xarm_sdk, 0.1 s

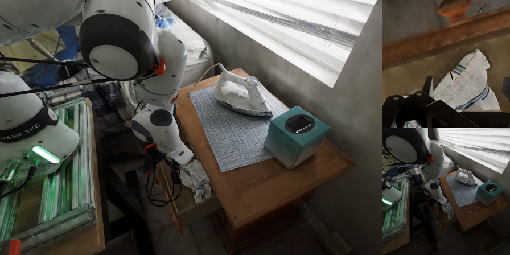R 307 -61 -179, -3 1 -100, 31 95 0, 87. Camera 281 -499 561, 18 65 -73, 91 -40 -13
arm.set_servo_cartesian([307.4, -61.1, -178.7, -179.8, -1.6, 161.6])
arm.set_gripper_position(850)

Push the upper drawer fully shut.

arm.set_servo_cartesian([306.5, -64.1, -146.1, -179.8, -2.0, 160.7])
arm.set_gripper_position(848)
